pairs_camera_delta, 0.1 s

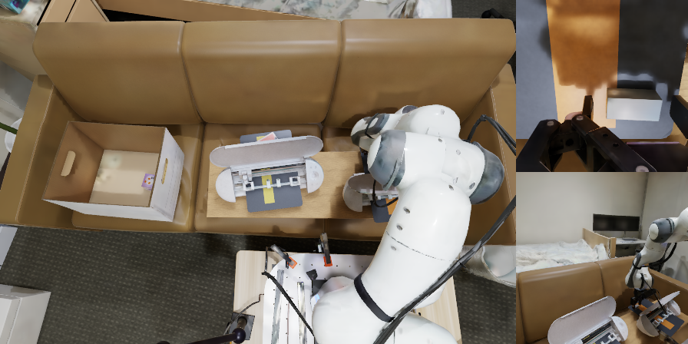R 485 -85 1172, 5 26 96, -99 10 2, 76. Camera 1242, -4 -26 -96

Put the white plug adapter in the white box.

rotation rx=+0.0 ry=+0.0 rz=+0.1 grip=-4
